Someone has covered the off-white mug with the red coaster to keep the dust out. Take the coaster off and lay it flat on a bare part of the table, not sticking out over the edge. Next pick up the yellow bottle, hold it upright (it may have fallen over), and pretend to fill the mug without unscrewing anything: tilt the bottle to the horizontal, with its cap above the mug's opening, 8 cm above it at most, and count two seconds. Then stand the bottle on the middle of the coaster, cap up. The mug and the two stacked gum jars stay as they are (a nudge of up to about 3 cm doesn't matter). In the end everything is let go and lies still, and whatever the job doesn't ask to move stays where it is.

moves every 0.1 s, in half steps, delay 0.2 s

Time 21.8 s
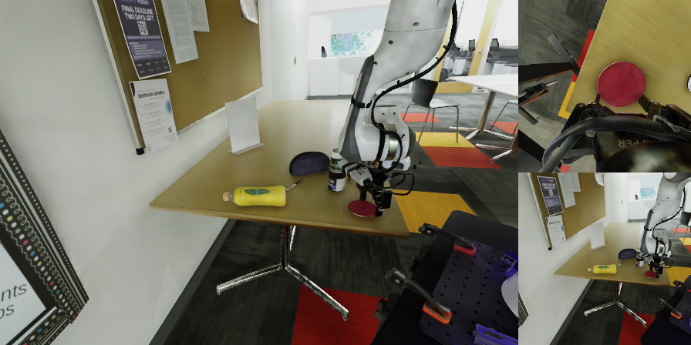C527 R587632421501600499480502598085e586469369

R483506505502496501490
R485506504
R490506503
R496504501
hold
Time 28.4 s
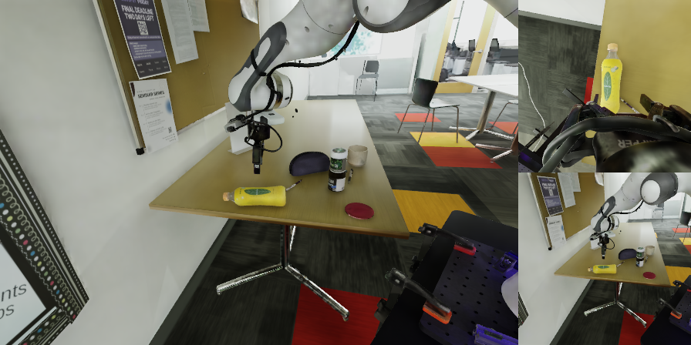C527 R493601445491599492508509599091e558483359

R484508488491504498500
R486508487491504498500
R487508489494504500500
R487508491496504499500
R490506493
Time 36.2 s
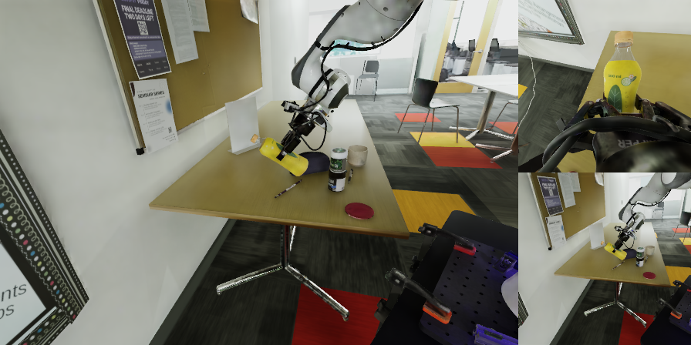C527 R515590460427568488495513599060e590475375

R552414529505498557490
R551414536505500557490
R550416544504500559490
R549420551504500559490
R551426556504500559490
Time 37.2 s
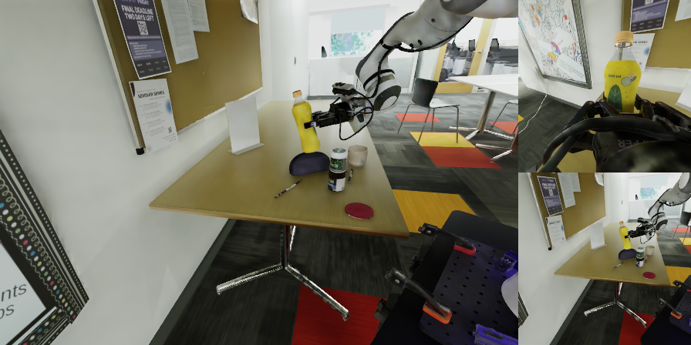C527 R537564471402511484485505599060e615485385

R523458546505502532490
R510470535504504522490
R499478527502504514490
R495482520503504510490
R497482518502504508490
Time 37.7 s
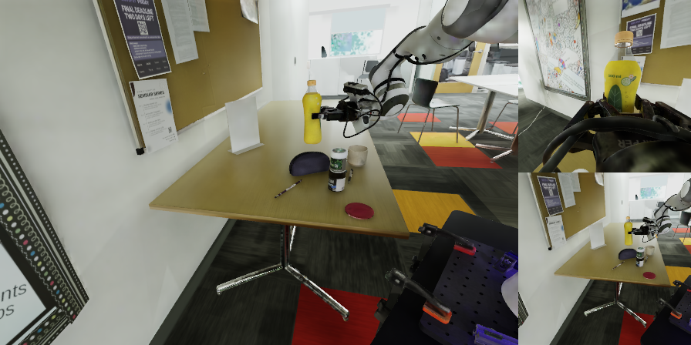C527 R542559475402495483483501599060e620494389

R498484517502504506490
R500486516502504506490
R502488514500504506490
R502492508
R501496504
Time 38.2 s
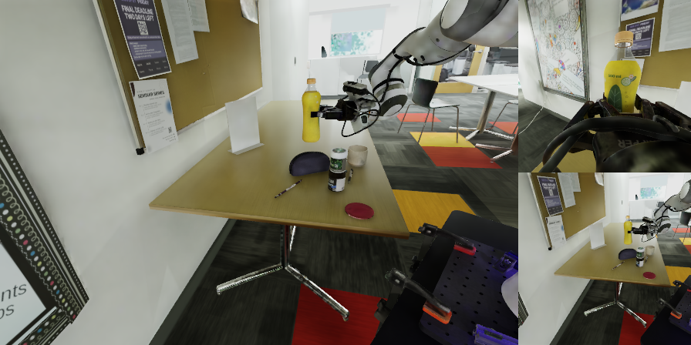C527 R541557477402493484484500599060e620495389

hold
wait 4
R511504511498504499490
R521506523496506499490
R546512539493512498490
R564520551489518497490
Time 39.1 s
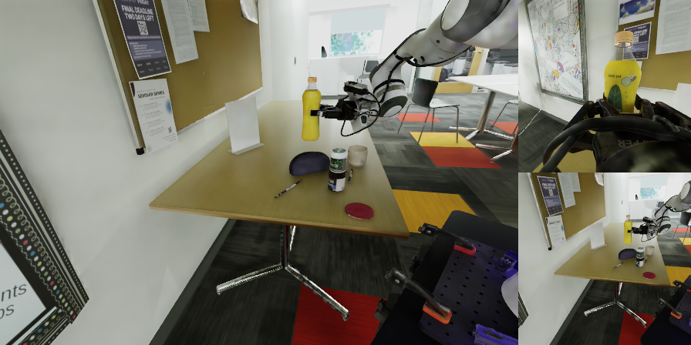C527 R543556479401491487486501599060e622496389

R576524556487520497490
R584530549486522496490
R586532540484522496490
R586534534484522494490
R563528524486518494490
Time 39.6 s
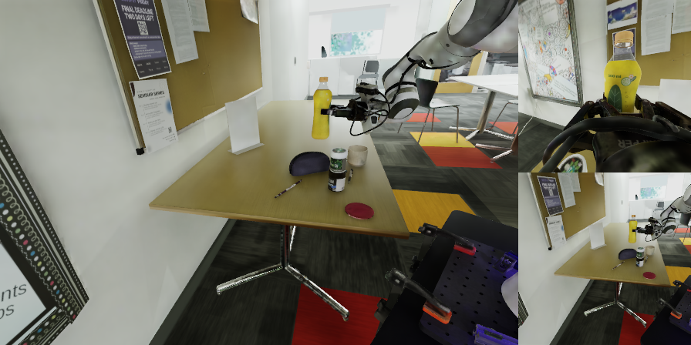C527 R556558486401489497496506600060e627498389

R565528517486518494490
R568530512486520494490
R580534511484522494490
R566528505486520494490
R572526499486520494490
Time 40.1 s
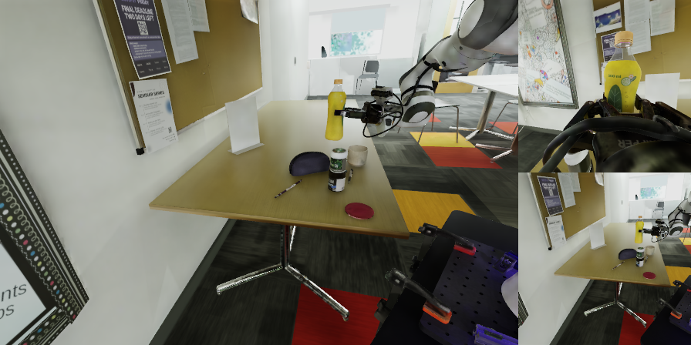C527 R571562490401488508507512599060e633499388

R575526492483522492490
R582526490483524490490
R565518486485520490490
R566522475477518492490
R566528467467520493490
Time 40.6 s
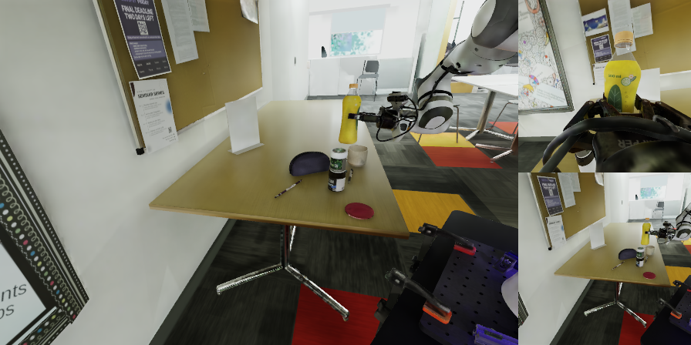C527 R586567491403488520517519597060e638498386

R549526468469516494490
R536532471462514496490
R525536477454512498490
R514540484446510498490
R511544487442508500490
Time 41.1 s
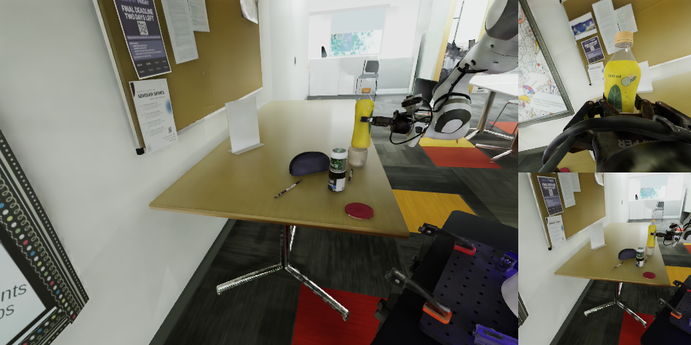C527 R595571487405490529523536590060e642495384

R509542489440506500490
R507544490440506500490
R506546492440504500490
R502548493440504500490
R501550496440502500490
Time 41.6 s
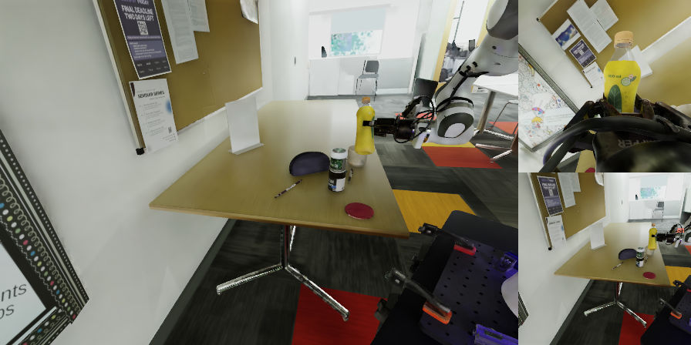C527 R597578487406495533522565572060e642494384

R499554496440502500490
R499556496440502502490
R501558498440502502490
R502560499440502502490
R502560501442500500490
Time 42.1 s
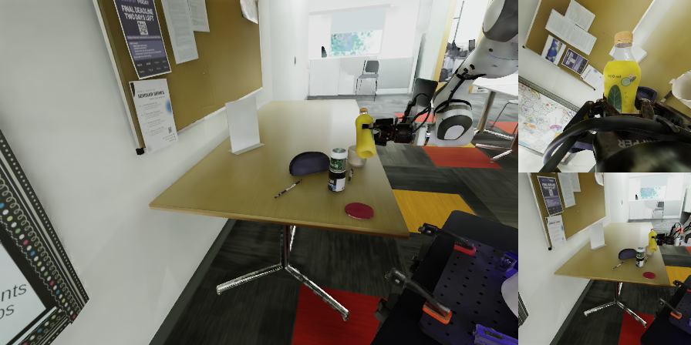C527 R597584487406501534517588545060e641496385

R503558503446500498490
R503554503451498497490
R502550501458498497490
R504542499471496493490
R504540499473496493490
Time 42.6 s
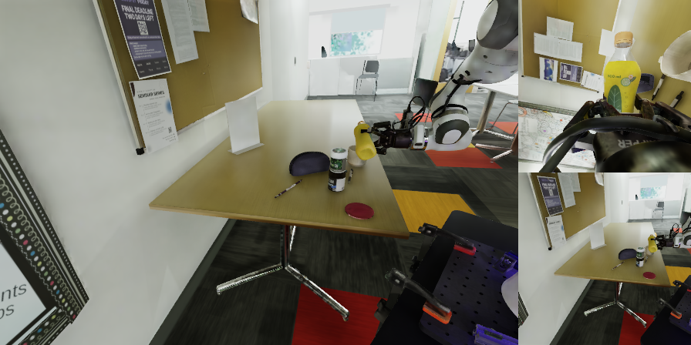C527 R596590487406505534510598515060e640499386

R505540496475496492490
R503540497473496493490
R503538497477496492490
R503536497481496491490
R503534497483496490490
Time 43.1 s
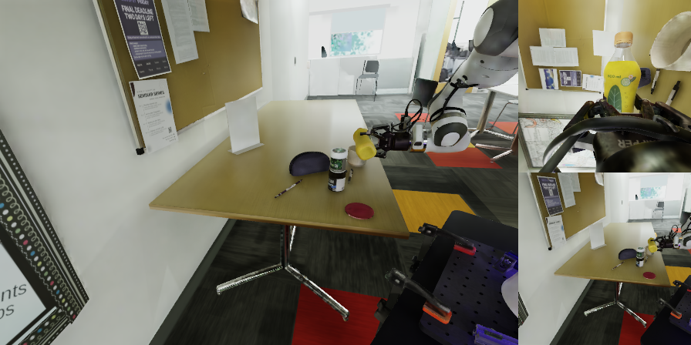C527 R597594488406506533507600501060e639501387

R505530496487496489490
R505528496490496488490
R505524495492496488490
R503524495494496487490
R503522495494496487490
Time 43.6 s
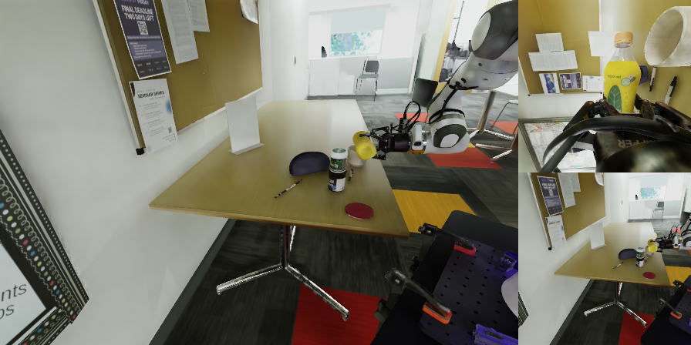C527 R597595488406507533506600496060e639503387

R503522495494496487490
R503518495497496488490
R501510498498498492490
R501504498
hold
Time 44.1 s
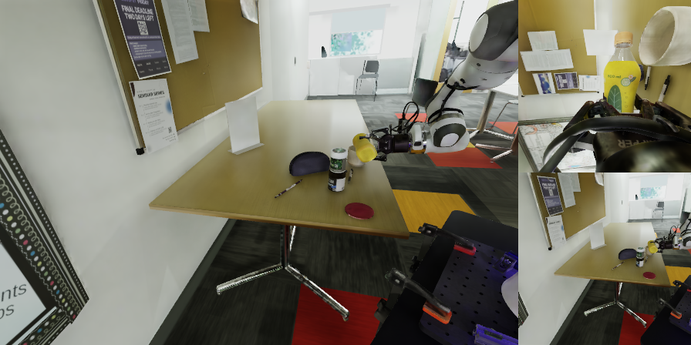C527 R597598487406512531511599494060e638503387

R501496498
R501496498
R499494498
R499494498
R499494498
R499496498
R499498496
R499498496
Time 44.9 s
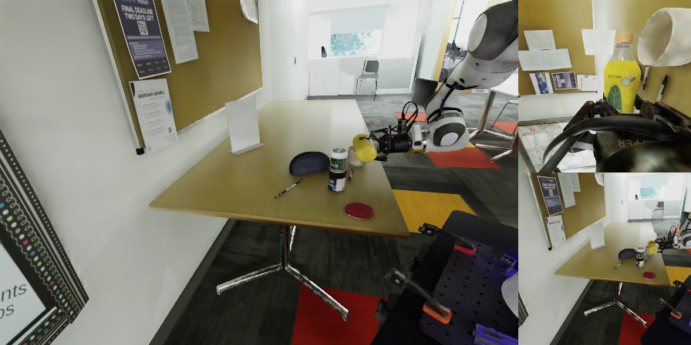C527 R597598488406513531512599494060e638502387

R499500496
R499500496
hold
hold
hold
hold
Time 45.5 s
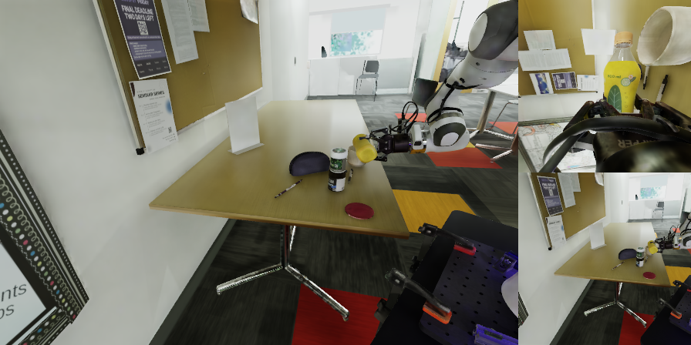C527 R597598487406513531512599493060e638502387

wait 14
R500498500506500500490
R500498500511498501490
R499494498525498501490
R499492496535496501490
R498492492546496502490
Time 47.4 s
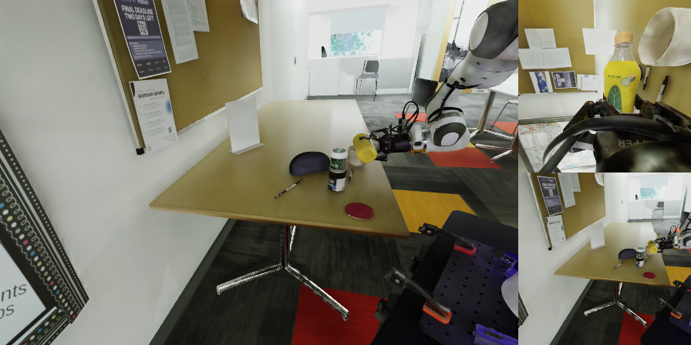C527 R597598487406513531513599498060e639502387

R498490492551494503490
R497490490553494504490
R498490492555494505490
R498490492556494507490
R498490494556494507490
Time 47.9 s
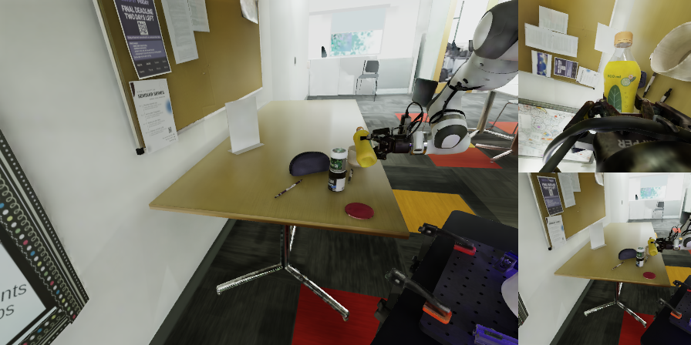C527 R597596485405506531516594529060e640503387

R502490493556492507490
R502490493558492507490
R505490482557490505490
R508492471557488505490
R503496443549484503490
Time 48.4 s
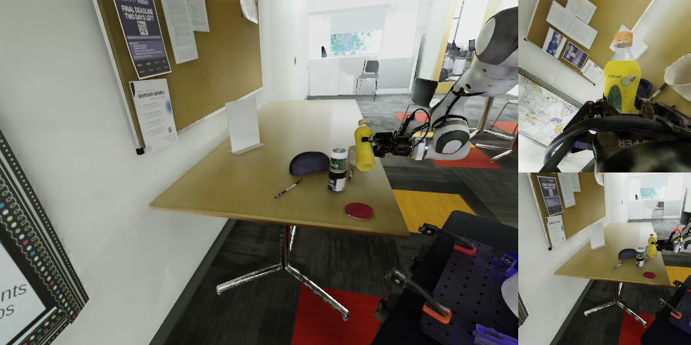C527 R596594483404496529515578560060e643506386

R498496424542482503490
R491498407538482504490
R490498426526486503490
R484494421524486504490
R478488415525486501490
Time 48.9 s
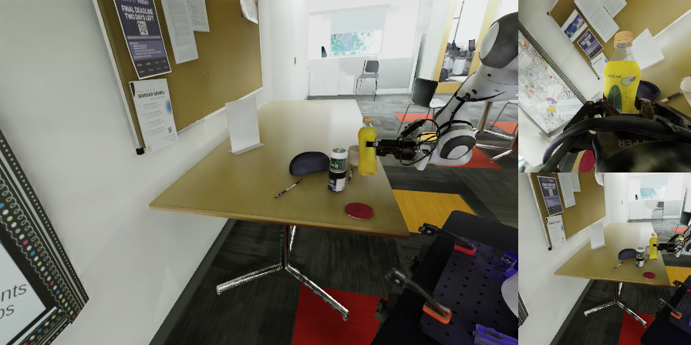C527 R596594472402490519510559580060e645507386

R475482401529484500490
R482482420521486500490
R481480416523486500490
R479480410525486499490
R474482399529484498490
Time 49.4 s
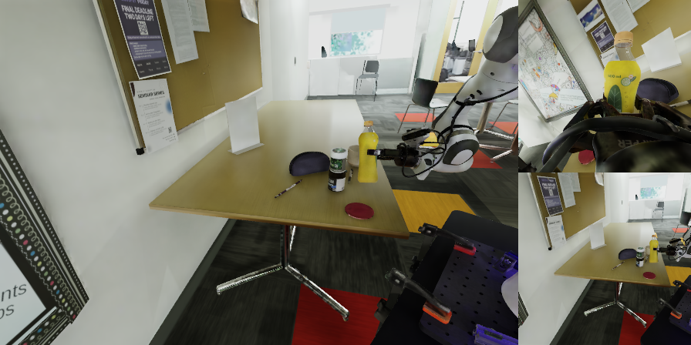C527 R591594459401488511504545589060e645504385

R481482418521486500490
R479482417521486500490
R474482414523486500490
R469482403527484499490
R474484422520486499490
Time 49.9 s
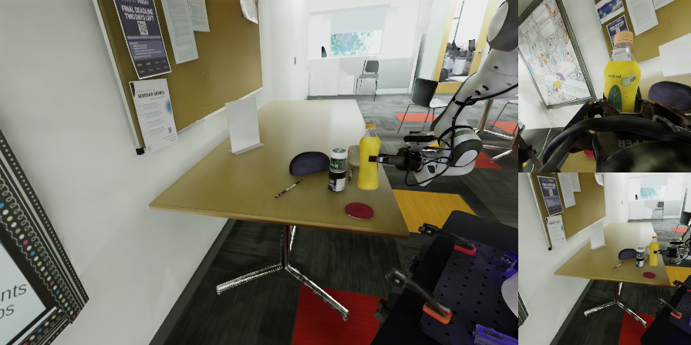C527 R587593445401487503499529596060e644499384

R470484421522486498490
R465484420524486497490
R459486412528484494490
R468490430521488494490
R469508440519488493490
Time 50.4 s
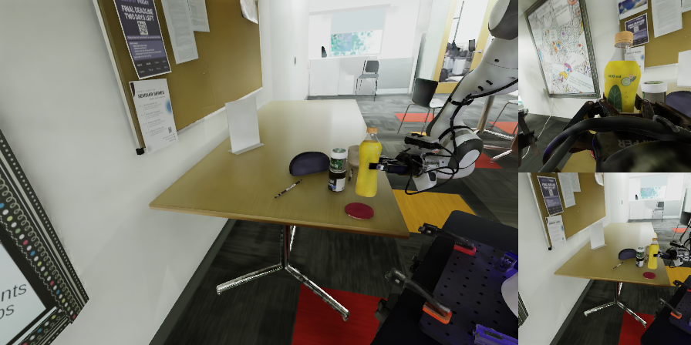C527 R579591429401487492491511599060e642493383

R473524449517490493490
R475532453515490494490
R482530464511492495490
R489532476505494496490
R497534488
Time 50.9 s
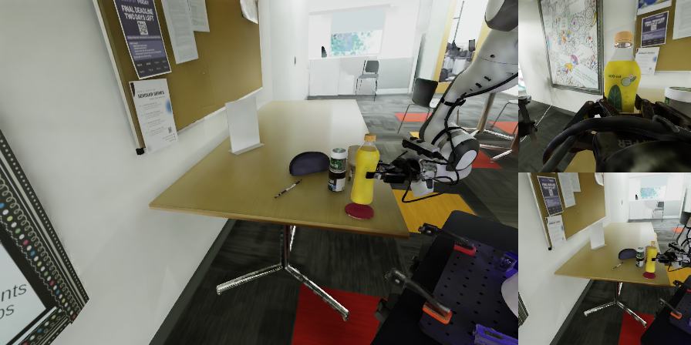C527 R574594421401490487487501599060e639490383

R503538495
R503538497
R504538499
R505534503
R506534507
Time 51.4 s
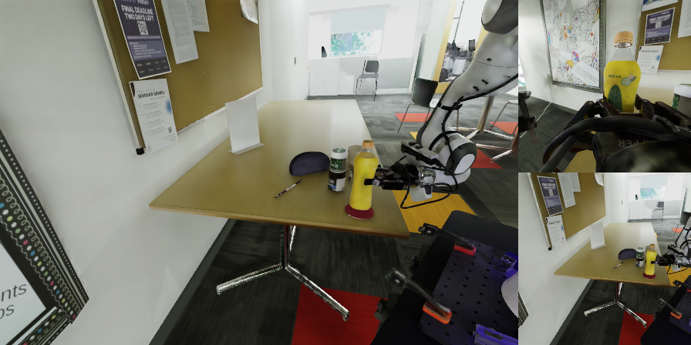C527 R573597419401491487487500599060e639492384

R506536507
R506534507
R505530505
R505524505
R505520505
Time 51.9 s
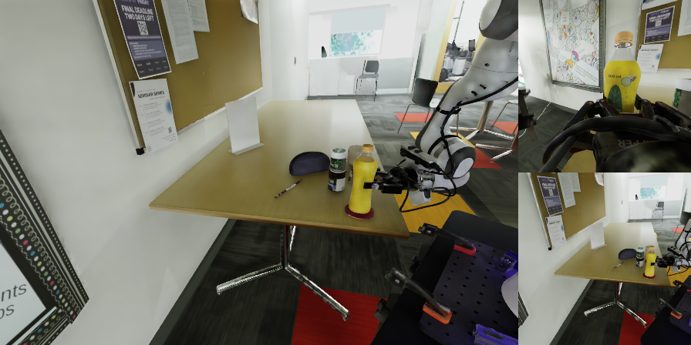C527 R573600419401491488488500599060e639494385

R507518504
R505516505
R504512501
R502510501
R502510501
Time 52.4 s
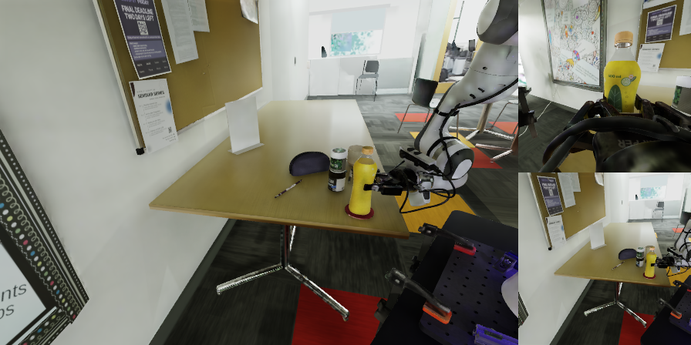C527 R573602420401491486486499599060e639496386

R502510501
R502510501
R502510499
R502510499
R502510499
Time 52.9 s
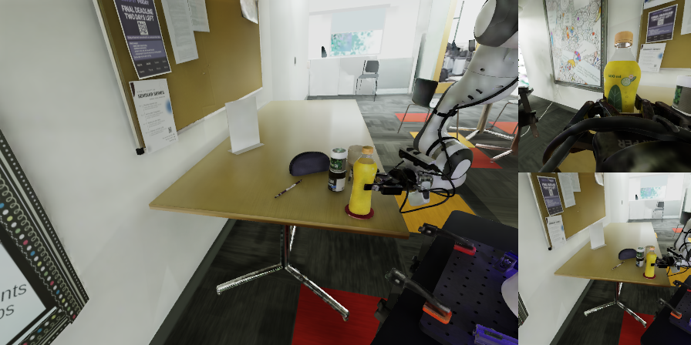C527 R573602420402491485485500599060e638497386

R502510499
R502510499
R502510499
R502510499499502498531
R502510499499502498531
R502510499499502498531
R500504500499502498523
R498496501502500499514
R499490502502500499505
